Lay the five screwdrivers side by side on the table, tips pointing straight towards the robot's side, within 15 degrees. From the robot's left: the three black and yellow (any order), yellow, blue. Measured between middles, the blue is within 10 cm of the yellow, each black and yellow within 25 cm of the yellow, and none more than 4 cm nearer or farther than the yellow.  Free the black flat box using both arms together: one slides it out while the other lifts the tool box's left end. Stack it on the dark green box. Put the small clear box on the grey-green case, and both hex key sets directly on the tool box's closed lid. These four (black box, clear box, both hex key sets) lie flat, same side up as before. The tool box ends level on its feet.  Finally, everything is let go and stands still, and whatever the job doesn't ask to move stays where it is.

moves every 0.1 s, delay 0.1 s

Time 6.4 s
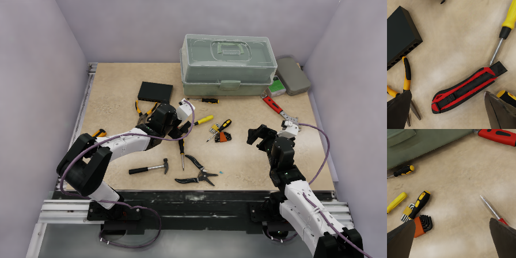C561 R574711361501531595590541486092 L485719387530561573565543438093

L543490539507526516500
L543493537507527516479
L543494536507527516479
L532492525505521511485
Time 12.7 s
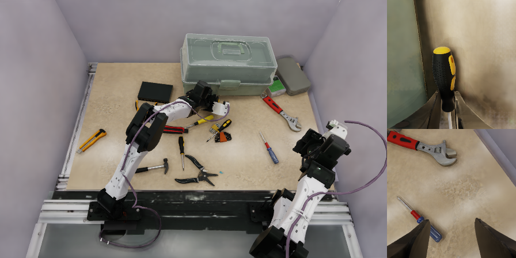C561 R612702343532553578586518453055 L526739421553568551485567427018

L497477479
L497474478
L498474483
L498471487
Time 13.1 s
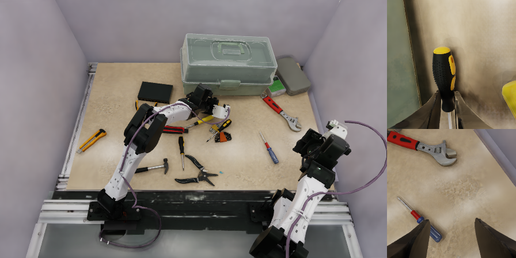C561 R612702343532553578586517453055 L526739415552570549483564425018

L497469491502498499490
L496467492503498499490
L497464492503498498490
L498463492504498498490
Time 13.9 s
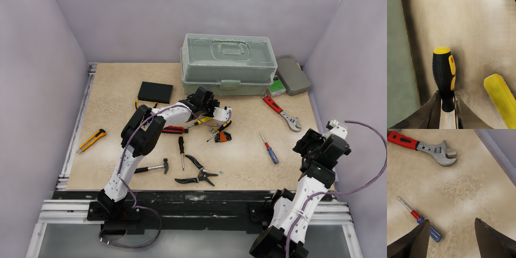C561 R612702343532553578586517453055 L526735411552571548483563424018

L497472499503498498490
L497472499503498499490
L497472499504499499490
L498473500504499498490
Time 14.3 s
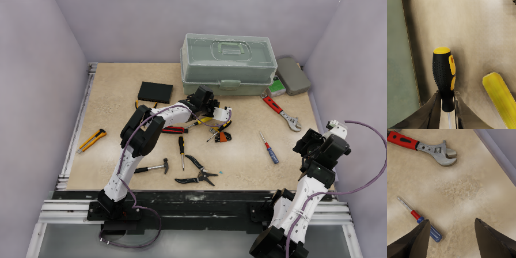C561 R612702343532553578586517453055 L525734410551571548484563424018

L500478500503499498490
L501488501
hold
L500506499
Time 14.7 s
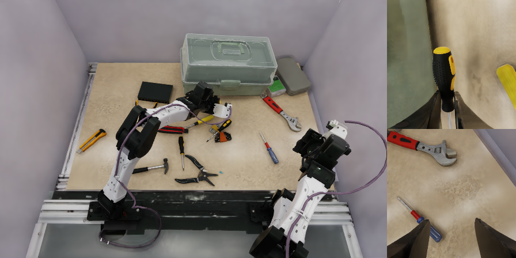C561 R612702343532553578586517453055 L526727411552568551486566427018

L500507500
L500506500
L500506500
L500505500
L500505500
L500505500
L500505500
L500505500
L500505500
L500505500
L500505500
L500504500
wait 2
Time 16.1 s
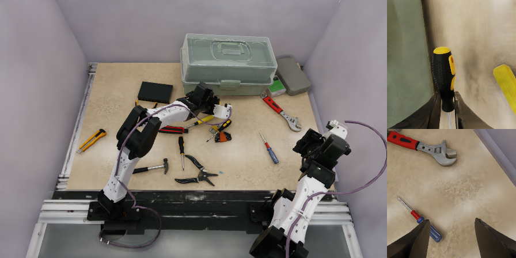C561 R612702343532553578586517453055 L525728410552569551485565426018

L501498501
L501498501
L507492493495495496490
L513485485490490492490
L518484475486485489490
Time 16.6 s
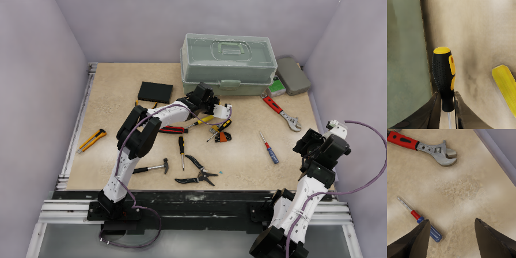C561 R612702343532553578586517453055 L526729409551570549489563423018

L520481469485482487490
L517482465484479486490
L512482464484477486490
L509478465485476485490
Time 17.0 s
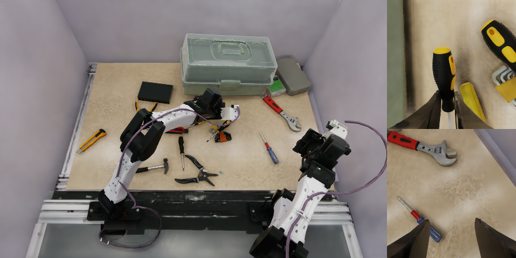C561 R612702343532553578586517453055 L532731398550574544506548413018

L507475465485476485490
L506476463485476485490
L506481461483476485490
L506486459483475486490
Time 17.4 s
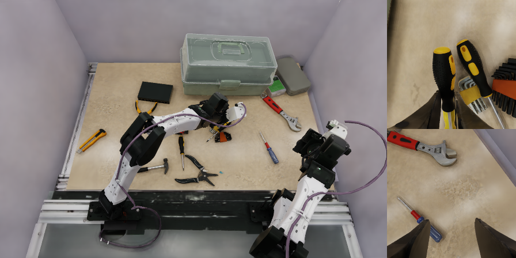C561 R612702343532553578586517453055 L536729388550575544530532410018

L505488458483475487490
L505487459484474487490
L505485460485474487490
L506483463485474486490
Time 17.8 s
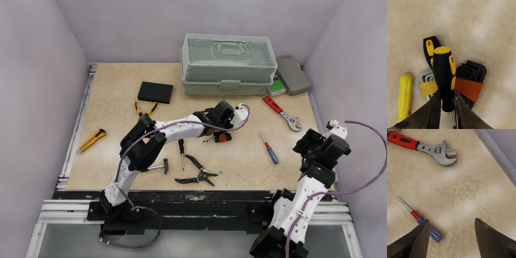C561 R612702343532553578586517453055 L539731375548578541551513415018

L507482466485474486490
L509482474485474487490
L511482481485473487490
L514482492486473488490
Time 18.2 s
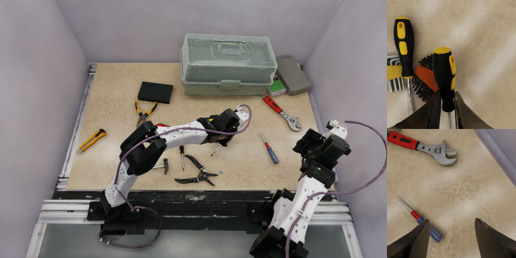C561 R612702343532553578586517453055 L542731365547580538569494428018

L521478503487473487490
L528477517488473487490
L529486523486473489490
L524498522484474491490
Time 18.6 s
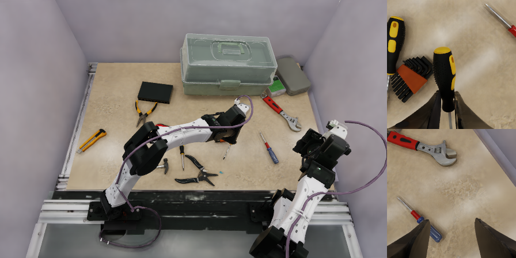C561 R612702343532553578586517453055 L551724367549577540581476447018

L520505518483474493490
L512515509483474493490
L508518504484475493490
L502515500488480495490
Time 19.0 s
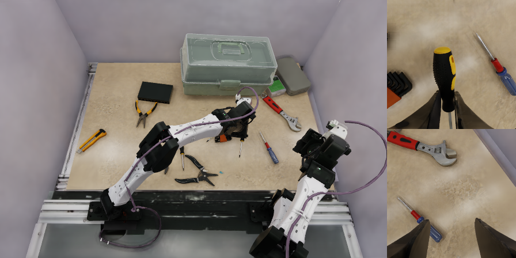C561 R612702343532553578586517453055 L558729369546580539589463472018

L502513500491485496490
L503511501495488496490
L503509501497491496490
L503509502498493497490
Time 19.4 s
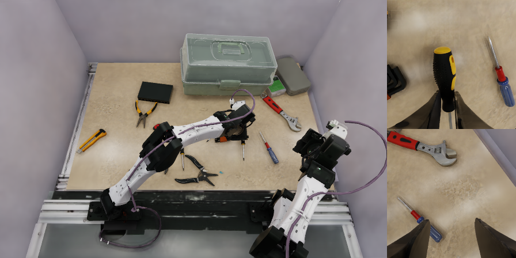C561 R612702343532553578586517453055 L559733369544582537590458487018

L500511503499495499490
L499514503500496500490
L498516502
L497516503
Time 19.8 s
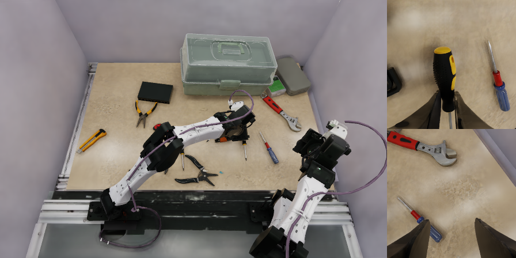C561 R612702343532553578586517453055 L560735369544582538589456491018

L497515503
L497511503
L497508503
L496506503502499501517
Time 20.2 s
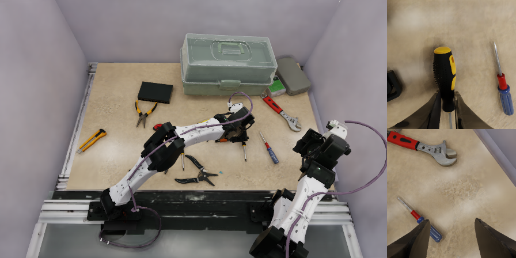C561 R612702343532553578586517453055 L560738369544582538589456491018

L496506503502499501517
L496506503501499502516
L496504503
L497501502
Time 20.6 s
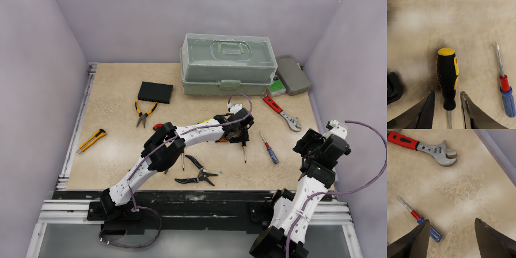C561 R612702343532553578586517453055 L559739369544581538589456492034

L498502501
L498501500
hold
hold
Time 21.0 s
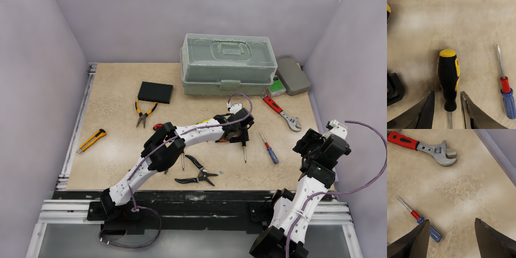C561 R612702343532553578586517453055 L559739369543581539590457492034

hold
hold
hold
hold
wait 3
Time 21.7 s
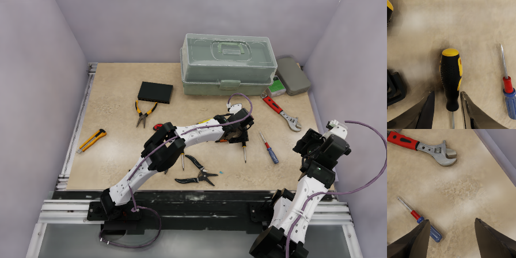C561 R612702343532553578586517453055 L559739369542582539590458492034

L501499501
L501484501
L501469500
L502464500
L501453502
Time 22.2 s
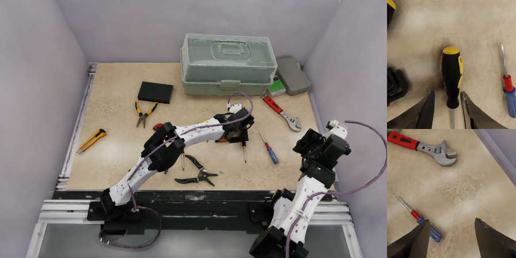C561 R612702343532553578586517453055 L559736369541583538591458492034

L496447503501500497500
L494447503502500497500
R486501507503501503500 L487443506503500495500
R473501513506501505500 L481435512504499493500
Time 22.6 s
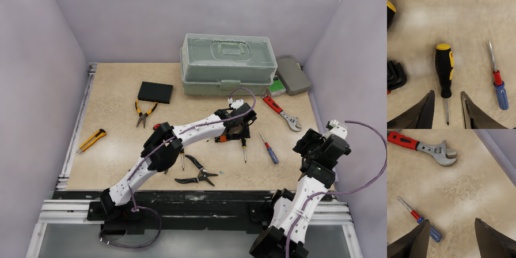C561 R612702343532553578586518452055 L557731369539584537592460493034

R461501518508501508500 L475428518505498490500
R472506513506503507500 L478440515504498491500
R477510511505507508500 L470458515503498493500
R477513512504509509500 L466475514504499494500
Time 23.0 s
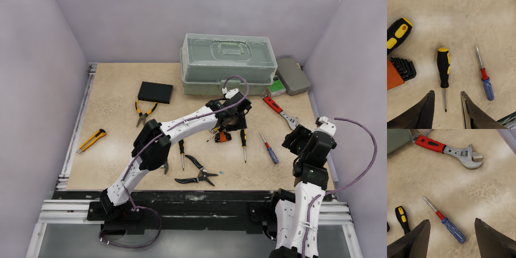C561 R601699349527547584587526458055 L552715375543579543589455494034

R468512515506507510500 L459485514504500495500
R476510512505506508500 L469481514505500494500
R480509512505509508500 L473470520507500490500
R479509514505510508500 L474465521509501489500
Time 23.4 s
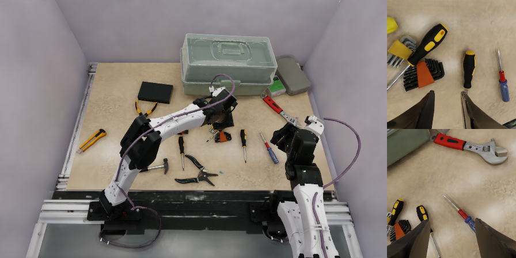C561 R591700353523544587584535459055 L539719378540581543590457497034

R469511518506508508500 L467469520509501489500
R477512513505507506500 L474471517508501490500
R481511513506509507500 L474472519509500490500
R480507515507510507500 L473473519509501490500
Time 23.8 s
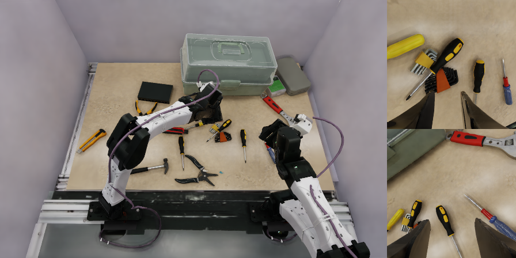C561 R580701358521541589581543461055 L528716383542578547589454497034

R471507518508508508500 L467476518509501491500
R476509513506506506500 L473475516508501491500
R479506514507508506500 L472472519509501491500
R478503514509508507500 L473472518510502491500
